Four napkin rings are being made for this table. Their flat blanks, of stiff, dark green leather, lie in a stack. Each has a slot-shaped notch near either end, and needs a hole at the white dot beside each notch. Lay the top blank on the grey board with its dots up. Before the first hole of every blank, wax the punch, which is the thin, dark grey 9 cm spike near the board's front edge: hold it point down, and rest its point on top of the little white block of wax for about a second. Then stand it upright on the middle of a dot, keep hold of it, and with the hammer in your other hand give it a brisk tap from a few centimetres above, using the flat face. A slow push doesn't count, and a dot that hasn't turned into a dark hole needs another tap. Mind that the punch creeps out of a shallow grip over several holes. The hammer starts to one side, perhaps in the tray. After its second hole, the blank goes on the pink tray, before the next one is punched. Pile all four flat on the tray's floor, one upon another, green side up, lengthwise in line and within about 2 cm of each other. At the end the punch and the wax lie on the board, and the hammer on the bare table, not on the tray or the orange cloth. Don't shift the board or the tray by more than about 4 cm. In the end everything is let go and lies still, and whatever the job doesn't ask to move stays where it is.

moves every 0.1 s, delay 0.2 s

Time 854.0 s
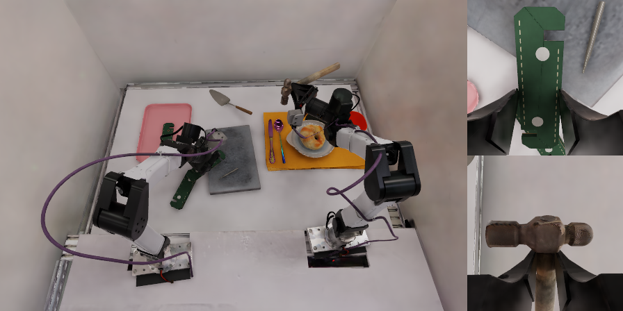C561 R545672411420505559500400509020 L470723362540585536564502423048

L541493522502528498490
L537495518501526498490
L528497511500521498490
L523499506500518498490
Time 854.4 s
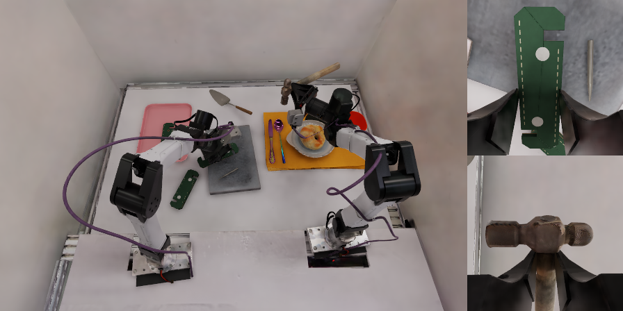C561 R545672411420505559500400509020 L482723372548583528543505410048

L520500503500516498490
L519500504500515498490
L518500503500513498490
L516499502500511497490
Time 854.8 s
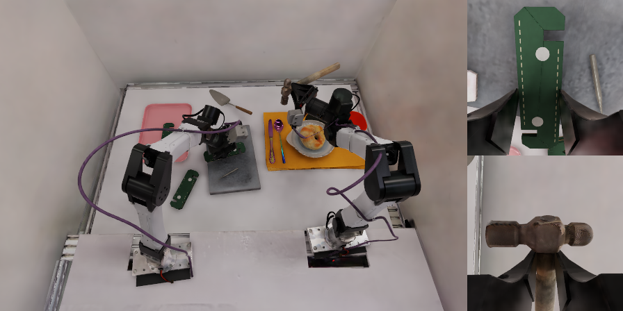C561 R545672411420505559500400509020 L487725376551583520528506404048

L513496500499509497490
L513495501499508497490
L513495502499508497490
L514496502499508497490
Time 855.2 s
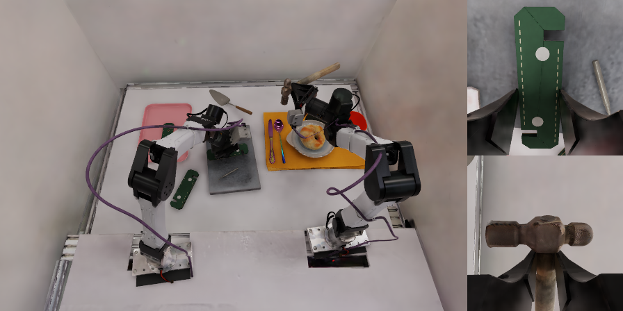C561 R545672411420505559500400509020 L490727377552584516520507402048

L513497500499507497490
L512496498499506497490
L510494497499504497490
L509492497499503497490
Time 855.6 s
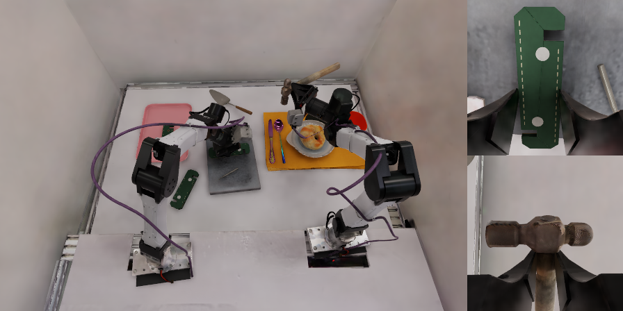C561 R545672411420505559500400509020 L491729379553584514515507401048

L508492497499503497490
L508492497499503497490
L508492497499503497490
L507492498499502497490
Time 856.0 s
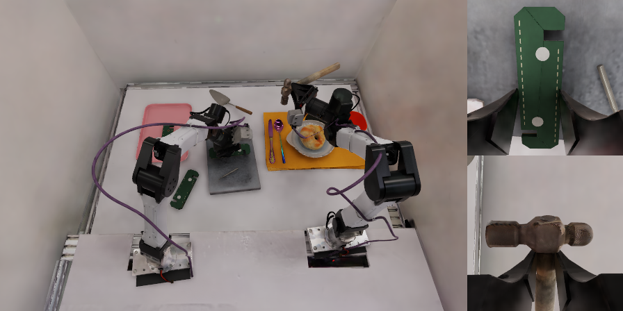C561 R545672411420505559500400509020 L492729379553583513514507401048

L505495498
L502498498
hold
hold
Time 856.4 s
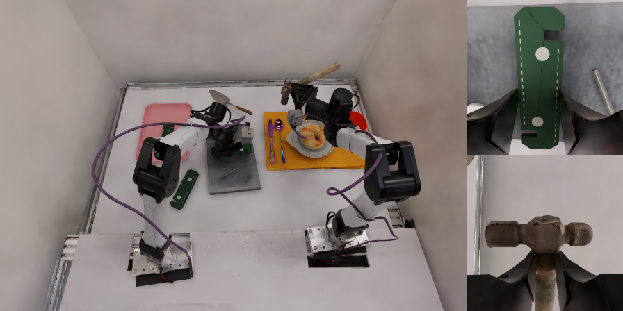C561 R545672411420505559500400509020 L494727379556582512512506401048

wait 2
L499508499498500501490
L498517497496500502490
L497524496494500503490
L497527495493500504490
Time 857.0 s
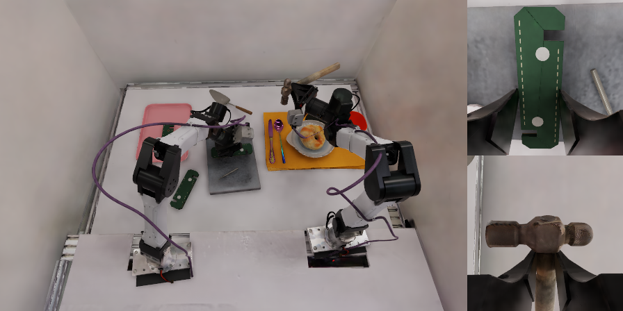C561 R545672411420505559500400509020 L494727378556582511512505401048

L497523496495500503490
L498517497496500502490
L498509499
L498508499
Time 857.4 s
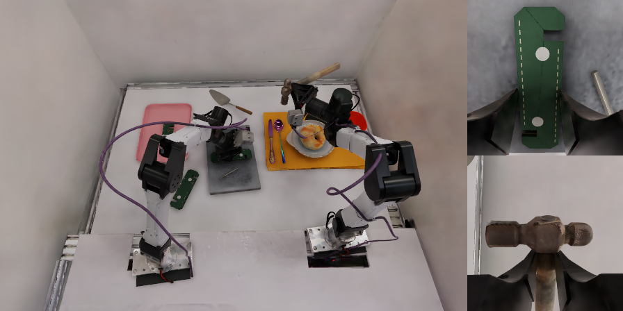C561 R545672411420505559500400509020 L493735376554584505511499401048

L498508499499500501520
L499507499499500501520
L499507499499500501517
L499507499
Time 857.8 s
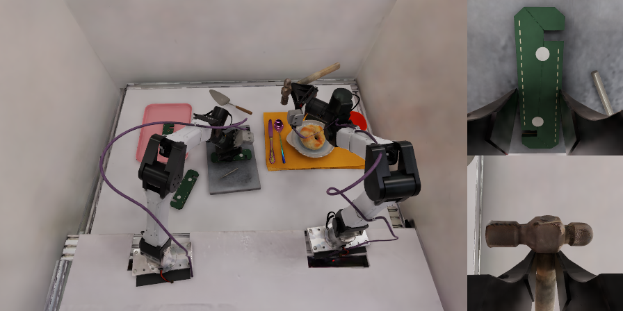C561 R545672411420505559500400509020 L493735376554584505511499401057

L498506499
L499506499
L499506499
L498486499
L499465499
L499461499
L498461499500499501500
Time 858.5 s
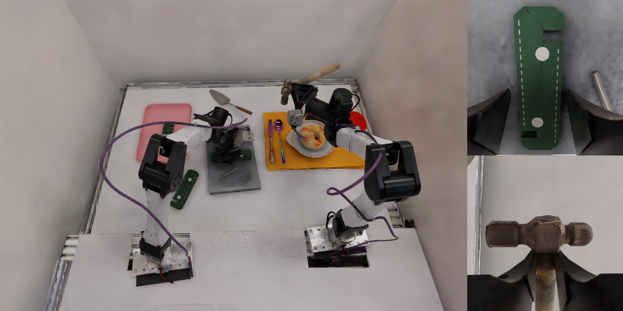C561 R545672411420505559500400509020 L493735376553584505511498401066

L496466491498497505494
L495467485497494509495
L495469481497490514492
L493473477497486519495
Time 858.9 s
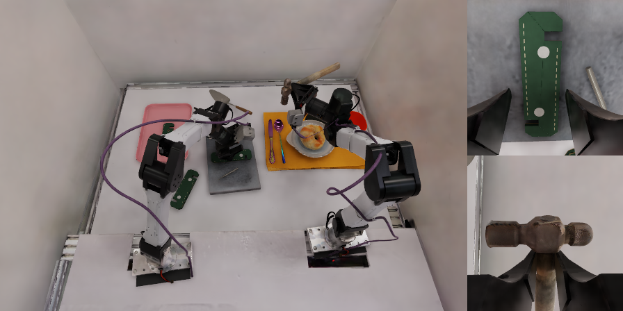C561 R545672411420505559500400509020 L493729376552585502511496401063

L489477475496484522492
L486476476497482524495
L484480479498481524492
L482487479497480525495
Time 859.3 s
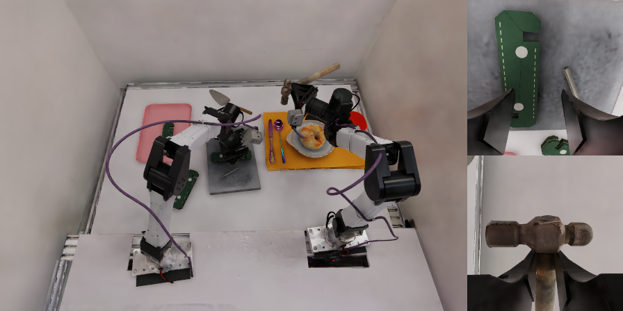C561 R545672411420505559500400509020 L495727369538593499518492402054

L481494479496480526492
L481499480496481525495
L482501484496484521500
L482500485497485519500
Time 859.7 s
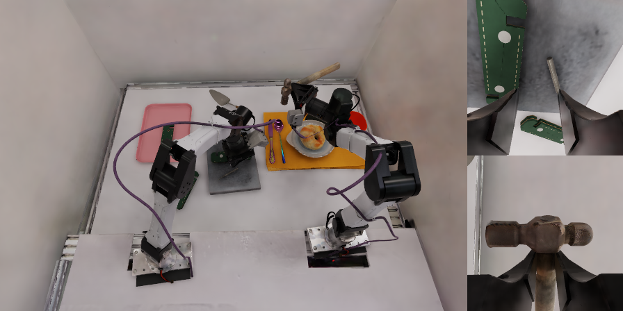C561 R545672411420505559500400509020 L494726364519598500533493406046

L484496489499487516500
L487494491500488515500
L488495490499490514500
L489494492499492513500
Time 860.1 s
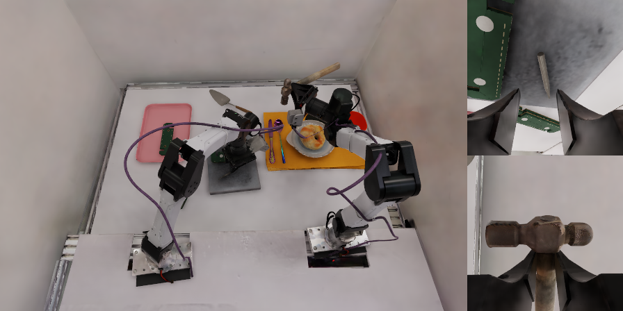C561 R545672411420505559500400509020 L492729359505600496544494410044

L488494492499492513500
L488493492500492513500
L488492493500493511500
L489491494501495508500
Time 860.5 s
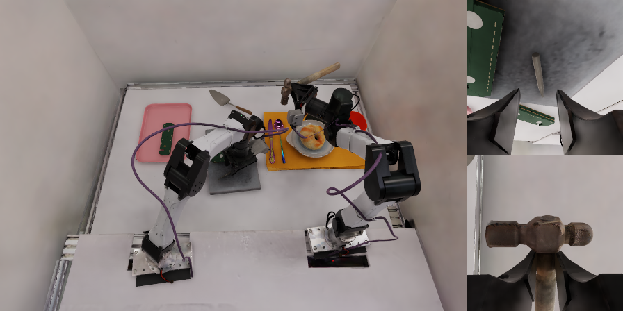C561 R545672411420505559500400509020 L492730357497600493549496413044

L489490497501496506500
L490489499502497505500
L490489499502497505500
L490489499502498505500
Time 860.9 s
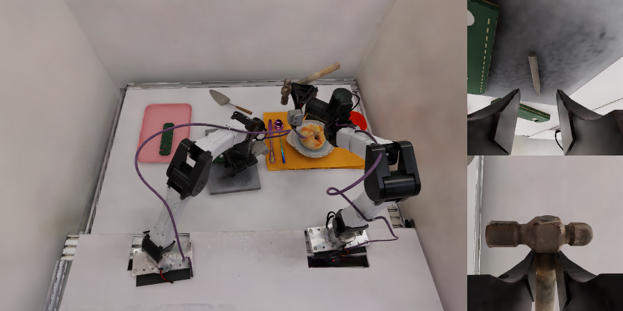C561 R545672411420505559500400509020 L491731356493599492552497414044

L491489499502498504500
L494490500502499503500
L497491501
L500492501
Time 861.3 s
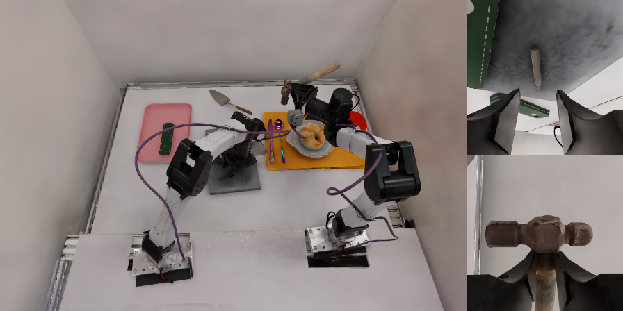C561 R545672411420505559500400509020 L489730355489599492553499415044

L502493502
L503494502
L503494502
L503496501
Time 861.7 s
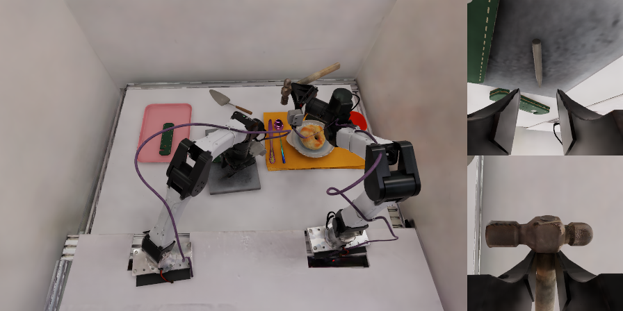C561 R545672411420505559500400509020 L488729355487599492554500416044

L502499500
hold
L501502500
hold
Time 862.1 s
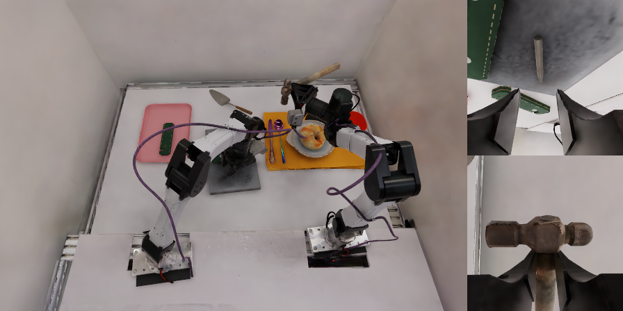C561 R545672411420505559500400509020 L489728355489599494554501416044

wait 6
L500509501500499500484
L501516502500498500484
L501516501499498500489
L499521500
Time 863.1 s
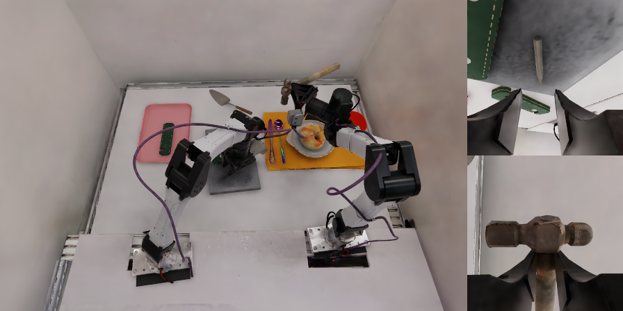C561 R545672411420505559500400509020 L489728356489599494554501416034

L497524498
L497527497497499502500
L496528496497499502500
L496527496497499502500
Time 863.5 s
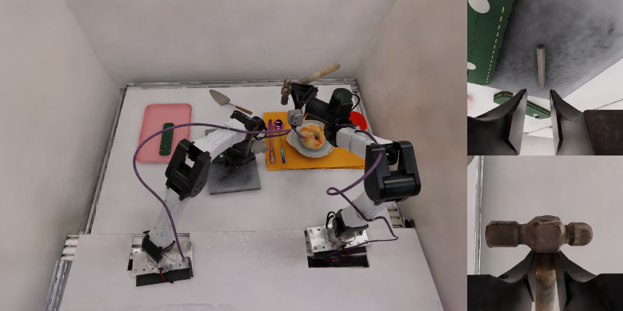C561 R545672411420505559500400509020 L490729357491600496554502416028

L496526495497499502500
L496525496497499502500
L496525496496499502500
L495524495496499503500
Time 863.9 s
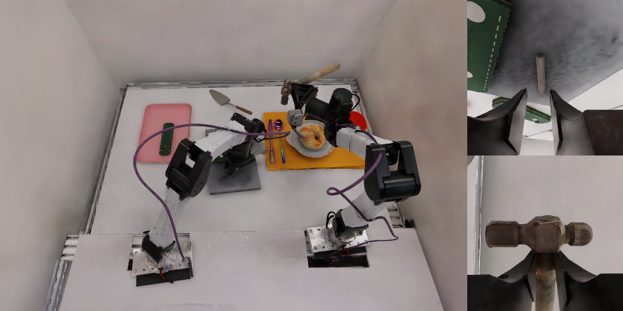C561 R545672411420505559500400509020 L490732357491600497554502416028

L495522495496499503500
L495520495496499503500
L495518495496499503500
L494518494496499503500
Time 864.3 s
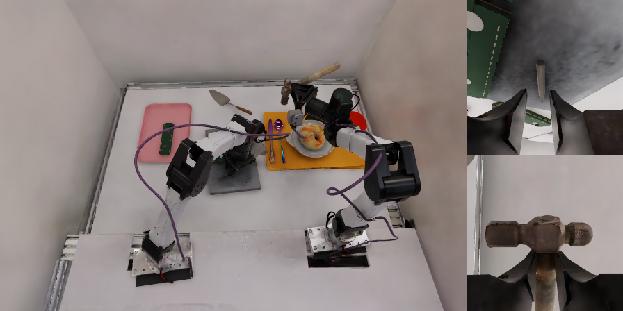C561 R545672411420505559500400509020 L490734357491600497554502416028

L494518494496499503500
L495515495497499502500
L496510497
L498506498
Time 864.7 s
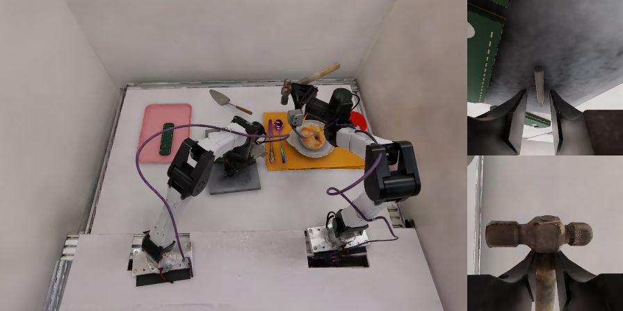C561 R545672411420505559500400509020 L490737356490599495554501416028

L498506498
L498506498
L498506498
L498506498
L498506498
L498506498
L498506498
L498506498
L498506498
L498505498499499501492
L498504498499499501492
L498503499499499501474
L497503500499500501479
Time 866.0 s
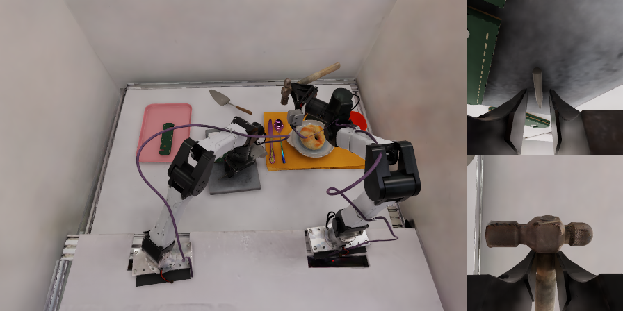C561 R545672411420505559500400509020 L490737356490599494554500416024

L496503502500500501488
L496503503500500501493
L496503502500501501493
L496503502500501502493
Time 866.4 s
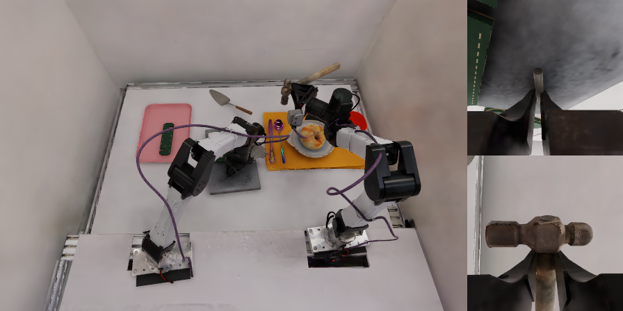C561 R545672411420505559500400509020 L490737355491599493555499417008

L496488502
L496473502
L496468502501501501493
L498464502
L498459502503501495493
L498452505506501490493
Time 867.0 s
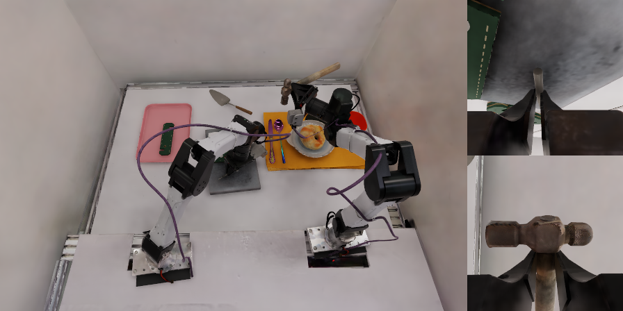C561 R545672411420505559500400509020 L490734355488599493555500417008

L499446509511501483493
L498440512515501477493
L501442514517502473493
L506446517519502471493
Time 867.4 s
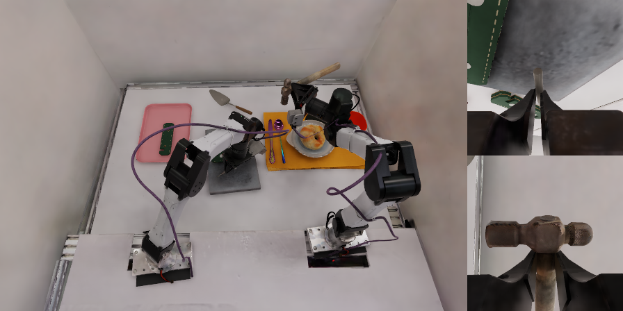C561 R545672411420505559500400509020 L488728356492600496555501416008

L510451518519503470493
L511454518519504470493
L511456522520504469493
L510458527521505469493
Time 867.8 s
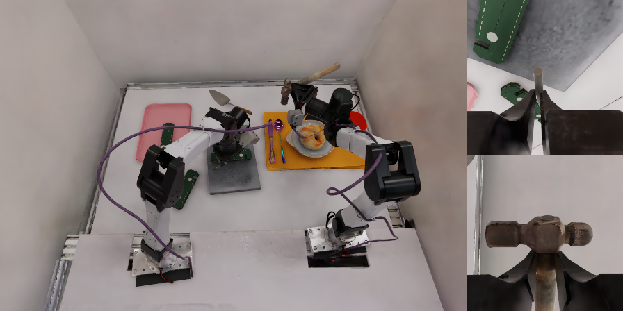C561 R545672411420505559500400509020 L485717359512599510556501417008

L509463532522505469493
L508466537522505468493
L508468539523506468493
L509466541524506468493
